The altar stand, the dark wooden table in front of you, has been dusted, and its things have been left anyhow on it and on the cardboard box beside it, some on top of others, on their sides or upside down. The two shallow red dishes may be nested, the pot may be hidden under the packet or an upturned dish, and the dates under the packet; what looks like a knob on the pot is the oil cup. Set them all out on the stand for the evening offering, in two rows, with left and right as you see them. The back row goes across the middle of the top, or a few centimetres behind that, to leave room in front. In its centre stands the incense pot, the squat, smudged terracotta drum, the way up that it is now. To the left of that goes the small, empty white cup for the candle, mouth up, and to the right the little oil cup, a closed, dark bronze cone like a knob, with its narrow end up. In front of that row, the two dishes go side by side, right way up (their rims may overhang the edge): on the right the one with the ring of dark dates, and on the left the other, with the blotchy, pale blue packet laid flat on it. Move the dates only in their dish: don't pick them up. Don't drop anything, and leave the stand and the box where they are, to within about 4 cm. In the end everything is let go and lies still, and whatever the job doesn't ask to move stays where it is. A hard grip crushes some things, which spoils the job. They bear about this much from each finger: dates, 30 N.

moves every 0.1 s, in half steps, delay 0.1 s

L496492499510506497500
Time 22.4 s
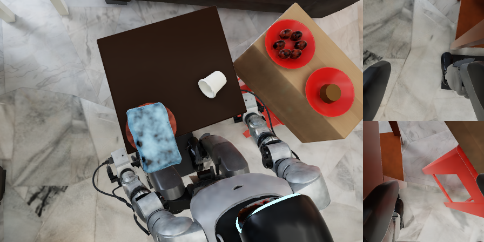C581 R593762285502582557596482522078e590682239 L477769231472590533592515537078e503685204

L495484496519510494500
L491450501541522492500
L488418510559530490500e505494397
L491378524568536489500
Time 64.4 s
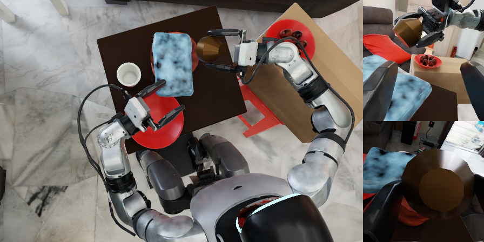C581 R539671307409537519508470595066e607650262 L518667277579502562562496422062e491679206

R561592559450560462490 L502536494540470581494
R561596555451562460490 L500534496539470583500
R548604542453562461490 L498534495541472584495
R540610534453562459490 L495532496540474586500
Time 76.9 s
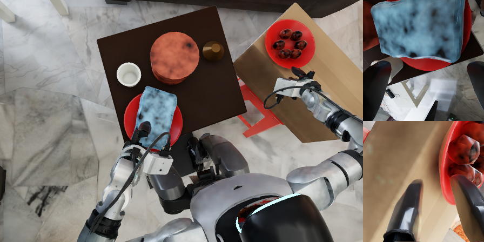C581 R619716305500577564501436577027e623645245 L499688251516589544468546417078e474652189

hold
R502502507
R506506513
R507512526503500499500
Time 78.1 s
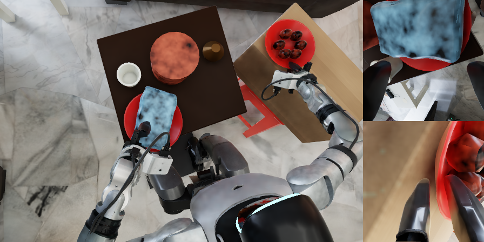C581 R621721312501575566501434575005e619654249 L499688251516589543469546417078e474652189

hold
hold
hold
hold
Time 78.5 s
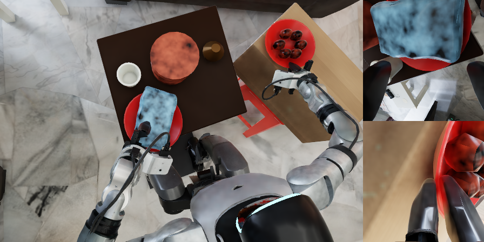C581 R621721312500575566501434575005e619654249 L499688251516589543469546417078e474652189

hold
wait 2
R500490500
R503480499
R503464499
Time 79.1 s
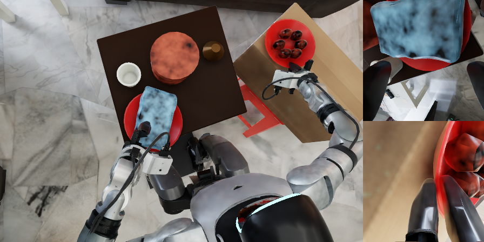C581 R621720312500576565500435576005e619653249 L499688251516589543469546417078e474652189

R506450502
R503452510506504500496
R503456516511504500496
R505470515509504499496
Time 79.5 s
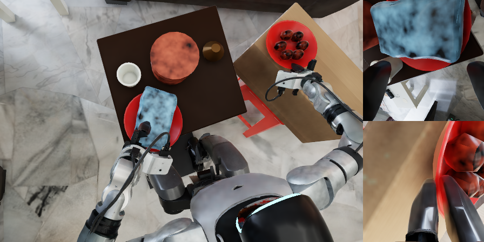C581 R621716310500578562499438578005e621649248 L499688251516589543469546417078e474652189

R505474515508502501496
R509478516509504499496
R509478516511504500496
R508478518511502500496
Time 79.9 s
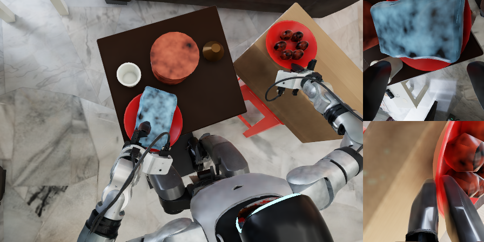C581 R620716310500579562500438579005e622648248 L499688251516589543469546417078e474652189

R508478518511502500496
R507482515509502499496
R505488508
R504492506
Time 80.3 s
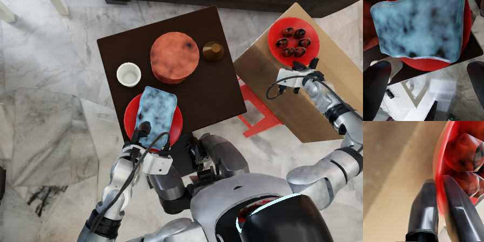C581 R621714312500576565500435576005e622647248 L499688251516589543469546417078e474652189

R501496503
hold
hold
R485498490504492501496
R470494482507486505496
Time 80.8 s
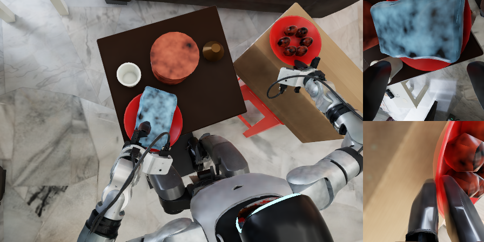C581 R621713312500575566500434575005e622646247 L499688251516589543469546417078e474652189

R438486460507472505496
R412482445504462506496
R397478433503456503496
R393484428499456502496
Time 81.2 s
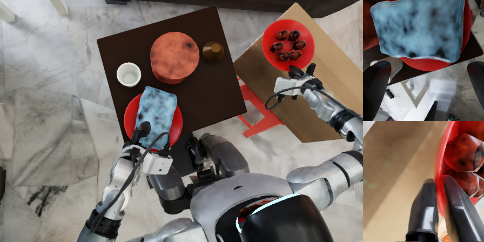C581 R611709304487572568488431571005e624641245 L499688251516589543469546417078e474652189

R400486424497458501496
R405488424497458501496
R412492426497460501496
R418494429497464501496
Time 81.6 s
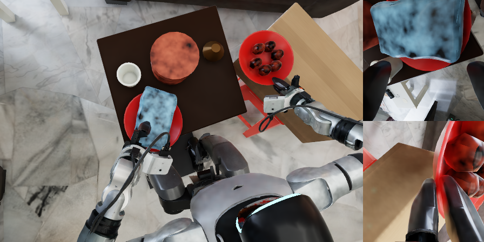C581 R595705293471572563472431567005e625635243 L499688251516589543469546417078e474652189

R423498433497466501496
R428498435498468499496
R428502437498468499496
R427506434497466501496
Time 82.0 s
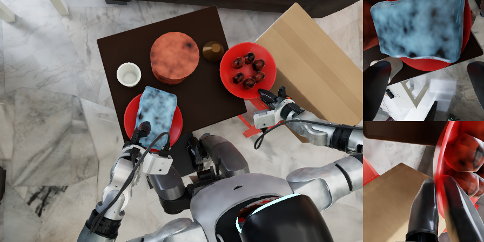C581 R584704284461572557460431560005e625635243 L499688251516589543469546417078e474652189

R421510432495464502496
R417512430497464501496
R429524439497470501496
R442534450497476501496
